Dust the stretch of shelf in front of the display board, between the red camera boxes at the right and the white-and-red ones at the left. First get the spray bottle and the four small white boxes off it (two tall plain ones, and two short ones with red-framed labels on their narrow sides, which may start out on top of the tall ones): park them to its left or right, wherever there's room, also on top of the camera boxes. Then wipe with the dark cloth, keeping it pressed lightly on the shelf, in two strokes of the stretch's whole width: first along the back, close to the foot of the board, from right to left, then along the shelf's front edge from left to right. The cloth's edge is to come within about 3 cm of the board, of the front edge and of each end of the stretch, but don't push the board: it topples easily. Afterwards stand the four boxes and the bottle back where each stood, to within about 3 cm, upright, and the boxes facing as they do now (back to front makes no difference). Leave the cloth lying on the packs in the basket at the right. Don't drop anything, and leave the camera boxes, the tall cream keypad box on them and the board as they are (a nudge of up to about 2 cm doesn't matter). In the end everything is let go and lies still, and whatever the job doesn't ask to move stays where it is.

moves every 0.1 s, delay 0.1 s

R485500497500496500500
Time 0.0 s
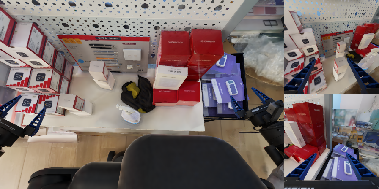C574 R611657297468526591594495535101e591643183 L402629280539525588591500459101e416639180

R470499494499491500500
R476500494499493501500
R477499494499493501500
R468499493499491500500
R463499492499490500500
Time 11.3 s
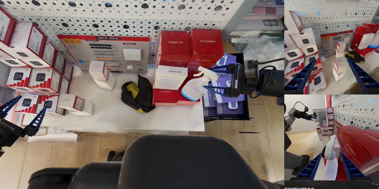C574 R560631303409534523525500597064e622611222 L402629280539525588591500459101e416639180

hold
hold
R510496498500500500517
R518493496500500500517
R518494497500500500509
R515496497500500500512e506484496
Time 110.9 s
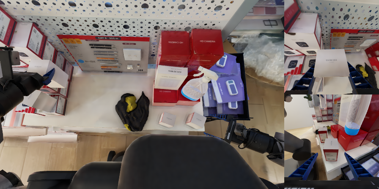C574 R580687265416537539542500591092e626597222 L405632314511561578599493491071e389623207

hold
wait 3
L500505502e503504500
L500518505500499499490e508514500
L504535509e516525501
L512550512e525534502
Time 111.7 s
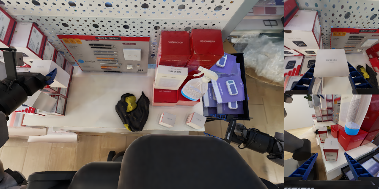C574 R580687265416537539542500591092e626597222 L406637316510561579599493492071e393628208

L524560515500502500490e533539503
L539563517500504501490e540540506
L554560517500506501490e545539508
L566552517501509501490e548534509
L572540516503510502490e547528508
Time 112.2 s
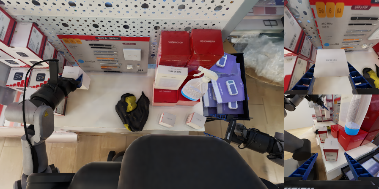C574 R580687265416537539542500591092e626597222 L423667324513561578599496487071e410646209

L569527513504510502490e542521507
L558516510503508501490e533514506
L536507506502505501490e520508505
L516501503e508503502
L503500501
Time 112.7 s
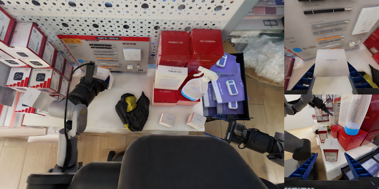C574 R580687265416537539542500591092e626597222 L449678328521558579596500474071e427655212

hold
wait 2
L501505500
L501509500
L500513499
L499513499e489496496
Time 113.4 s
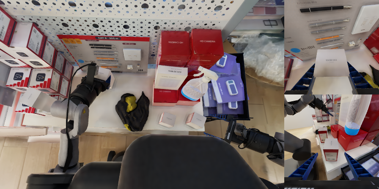C574 R580687265416537539542500591092e626597222 L450679329521557579596501473070e428655212

L500511498e486495496
L499511498
L500507498
L499503498
L499501499500500500531
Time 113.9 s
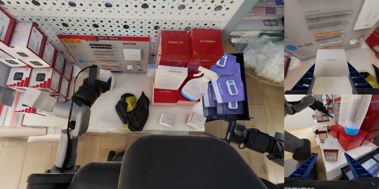C574 R580687265416537539542500591092e626597222 L450684328522557579596500474070e425654211

L500500500500500500531
L500501499499500500522
L500501499499500500505
hold
hold
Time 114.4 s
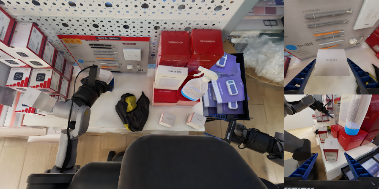C574 R580687265416537539542500591092e626597222 L450684328522558579596500474100e425654210

hold
L498497496
L497494491
L496494488
L497494488
L497494488e490494489
L497495488e490494489
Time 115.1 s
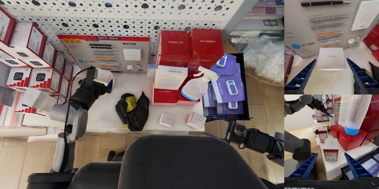C574 R580687265416537539542500591092e626597222 L448680324522557579596500474100e423653207

L498495487
L497495487
L496494488
L496494488
L498497493
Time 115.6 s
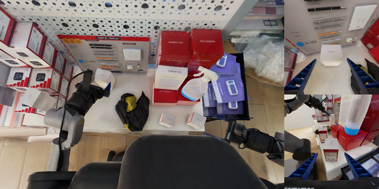C574 R580687265416537539542500591092e626597222 L447676319522557579596500473100e420651203

L499501497
L500502499
L500502499
L500502499
L500502499
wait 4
L495500499e498499499
L481500497498501503500e489494499
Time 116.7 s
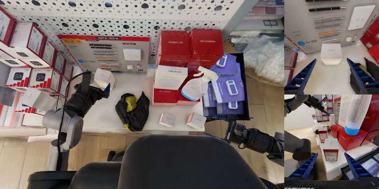C574 R580687265416537539542500591092e626597222 L446676317522558579596500473100e417649201

L463498495496501507500e478488501
L449492493496502510500e469482501
L441482492496504512500e464475502
L438472492495505513500e461470504
L442460493497506513500e461465506
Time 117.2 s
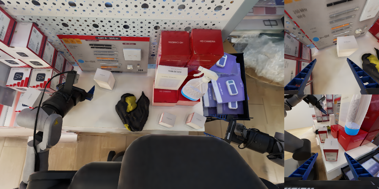C574 R580687265416537539542500591092e626597222 L422670313516568572593513467100e404640202

L450451494499507513500e464462506
L460447494499508513500e468461507
L472447495500509511500e473462508
L483451496500509509500e479467507
L490461497500508507500e485474506
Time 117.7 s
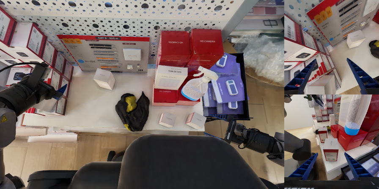C574 R580687265416537539542500591092e626597222 L405648311513571569584529454100e390624205

L495474499501505505500e492484504
L498489500501502502500e497494501
L501496501
hold
hold
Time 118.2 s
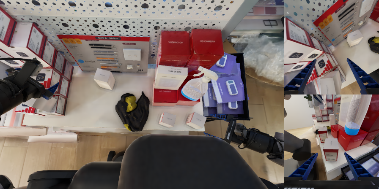C574 R580687265416537539542500591092e626597222 L403640310513572568579534449100e386617206

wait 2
L494504495498499499500e500497495
L479516480492496494500e498489484
L461525461486492489500e497478472
L450523451485489486500e498470467
L449514450488488486500e499466469
